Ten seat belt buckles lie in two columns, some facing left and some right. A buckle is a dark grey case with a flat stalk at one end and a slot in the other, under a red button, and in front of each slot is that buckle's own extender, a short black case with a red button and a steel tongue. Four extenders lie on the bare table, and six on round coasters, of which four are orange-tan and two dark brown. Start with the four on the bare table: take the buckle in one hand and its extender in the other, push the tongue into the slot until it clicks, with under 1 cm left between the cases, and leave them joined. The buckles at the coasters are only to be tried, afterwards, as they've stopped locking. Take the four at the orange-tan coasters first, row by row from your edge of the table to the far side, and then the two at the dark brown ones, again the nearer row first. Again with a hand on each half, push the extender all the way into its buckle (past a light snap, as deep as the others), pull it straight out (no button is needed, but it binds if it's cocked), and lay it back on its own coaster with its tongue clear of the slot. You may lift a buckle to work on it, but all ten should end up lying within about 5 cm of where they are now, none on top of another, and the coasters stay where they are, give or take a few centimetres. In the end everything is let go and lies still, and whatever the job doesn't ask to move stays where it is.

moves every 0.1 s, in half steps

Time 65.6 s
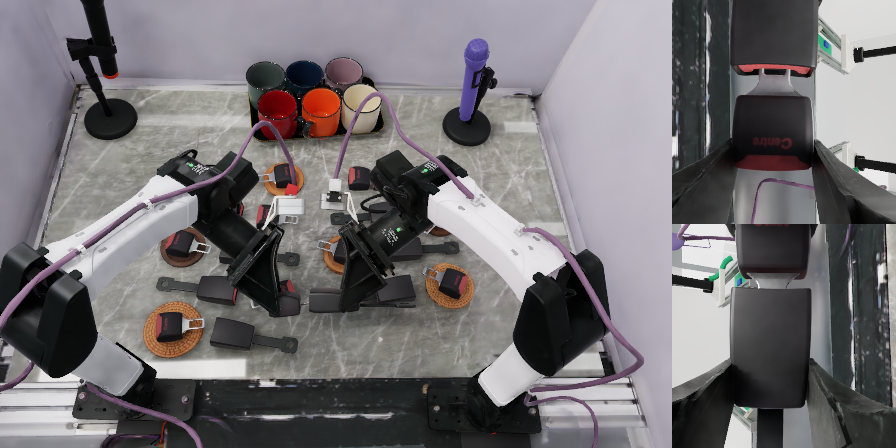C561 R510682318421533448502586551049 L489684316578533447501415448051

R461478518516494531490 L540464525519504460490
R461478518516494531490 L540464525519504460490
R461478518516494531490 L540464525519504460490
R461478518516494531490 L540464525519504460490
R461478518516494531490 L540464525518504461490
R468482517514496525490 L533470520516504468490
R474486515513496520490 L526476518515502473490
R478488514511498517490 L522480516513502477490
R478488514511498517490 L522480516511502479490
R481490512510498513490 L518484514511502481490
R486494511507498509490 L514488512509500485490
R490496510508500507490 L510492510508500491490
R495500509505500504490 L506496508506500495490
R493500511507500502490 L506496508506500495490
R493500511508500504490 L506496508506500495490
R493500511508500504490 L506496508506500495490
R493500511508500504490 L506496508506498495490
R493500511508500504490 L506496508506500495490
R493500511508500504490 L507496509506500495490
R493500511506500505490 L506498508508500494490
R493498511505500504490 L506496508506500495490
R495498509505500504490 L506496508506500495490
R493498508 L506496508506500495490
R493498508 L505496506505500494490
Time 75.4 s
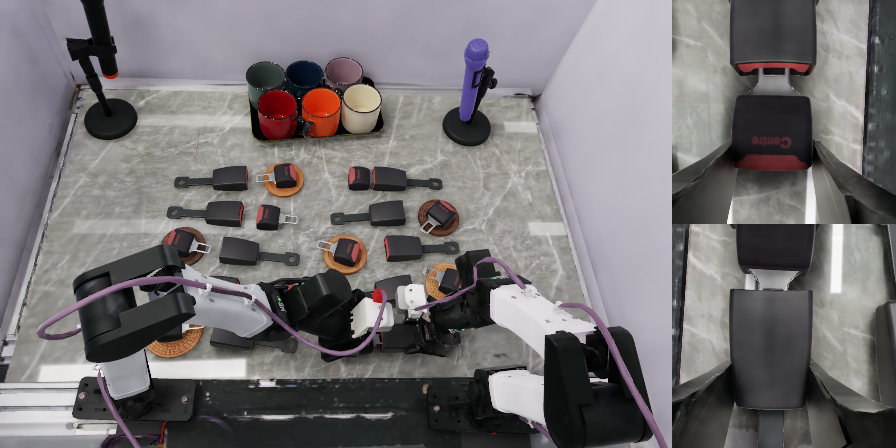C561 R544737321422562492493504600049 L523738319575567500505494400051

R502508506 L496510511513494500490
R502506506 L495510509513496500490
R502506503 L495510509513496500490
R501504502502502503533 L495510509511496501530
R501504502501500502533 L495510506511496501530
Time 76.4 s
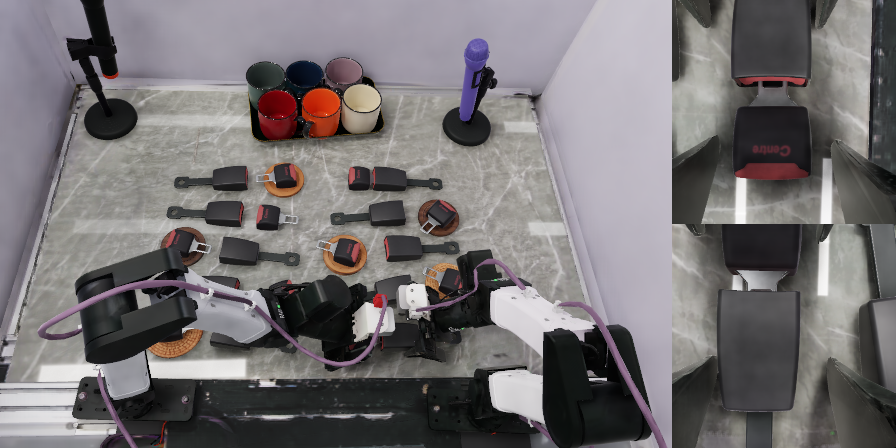C561 R544737323421561496494498600080 L525737319577564505505501400080

R501496489494500505500 L481510502498498501500
R501490489495500509500 L484498499497498490500
R502484493497500515500 L488484501499500473500
R501480494499500521500 L495470504501500462500
R498480497498498524500 L495468504499502456500
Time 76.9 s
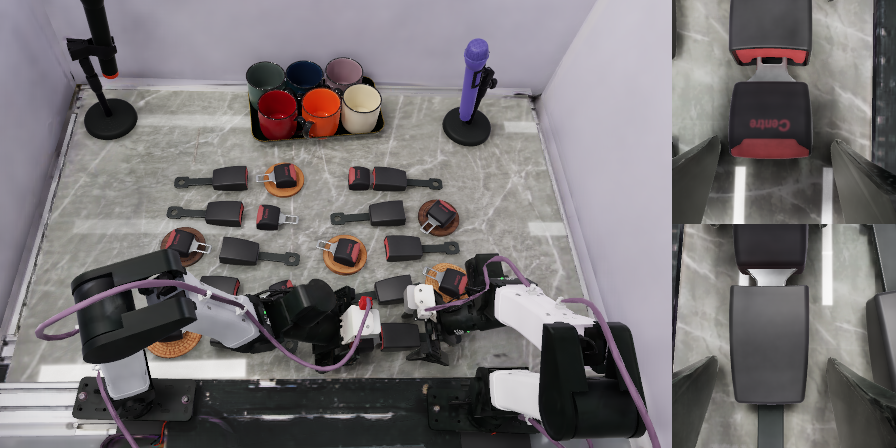C561 R545736322417556496496501600080 L521739319582557506506501400080

R497480500501496527500 L501464502499502453500
R494482502503496520500 L508466501499502463500
R493484508505496514500 L517466499498504471500
R493484511508496507500 L521468501497504480500
R496486511505496504500 L518470501497502482500
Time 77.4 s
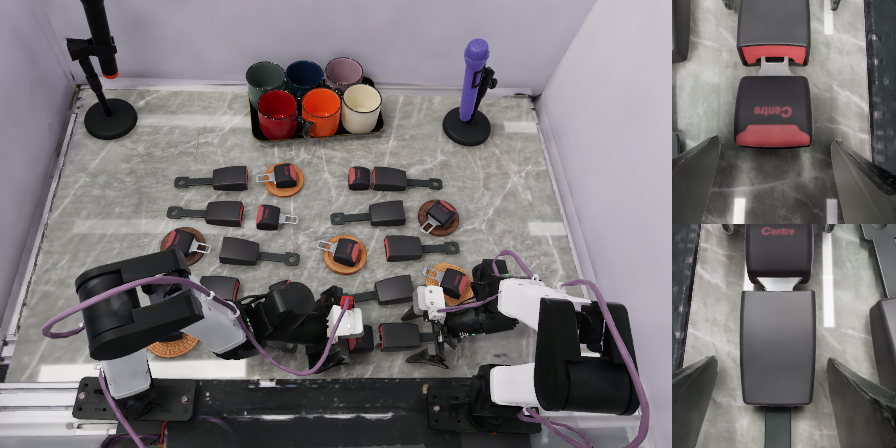C561 R545735320412547495495502600080 L520737319589546506506502400080

R497488510 L513476500496502488500
R499490508 L512480499494502489500
R499492508 L509486498497502492500
R500496503 L507488499498500494500
L504492499
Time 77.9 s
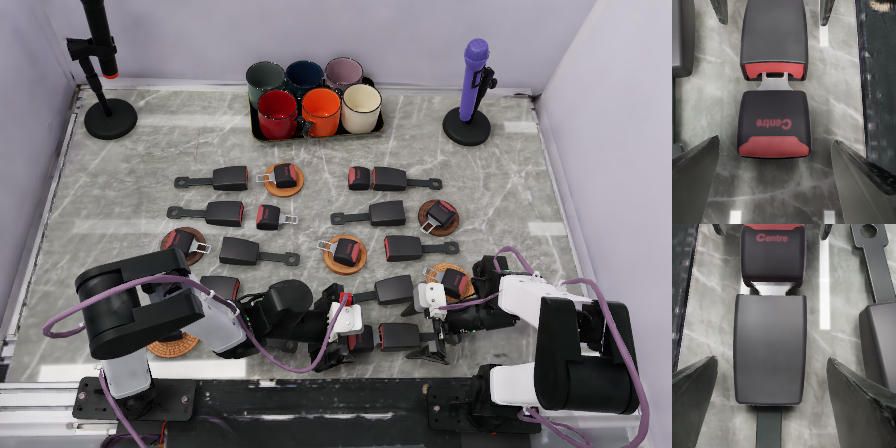C561 R545734322412547495494500600080 L521735319591542505505500400080

L503496500
hold
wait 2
R500510500 L502510499
R502520499 L506520498
R500520500 L504522499
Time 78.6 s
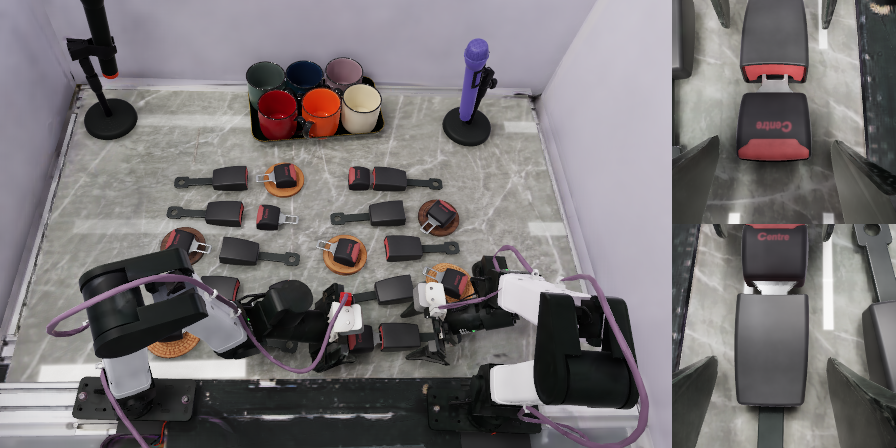C561 R545735322412546494494502600080 L522736319591542505505500400080

R500518500 L503518498
R502514499 L504504499
R502512496 L504496499
R499510493
R499508493
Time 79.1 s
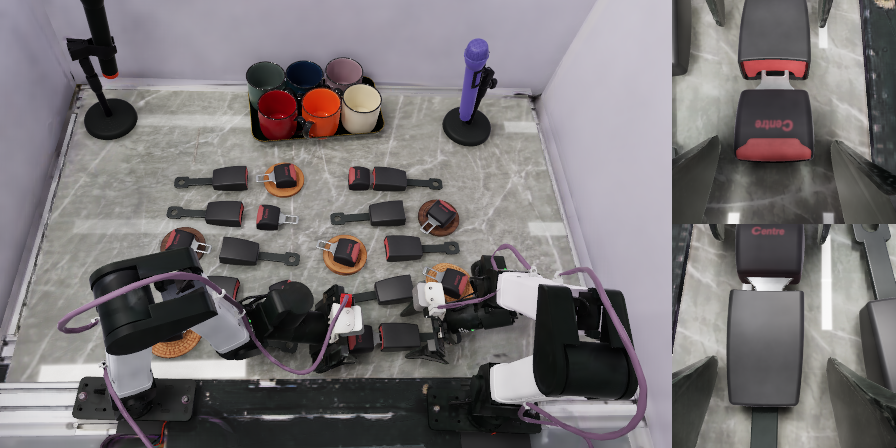C561 R545736322412546494494501600080 L522737320591541505505500400080

R499508493 L502502496
R501506494
R500504497502500499460 L500504500500498500460
R502502499502500499460 L500504500500498500460
R500500500502500499460 L500504500498498501460
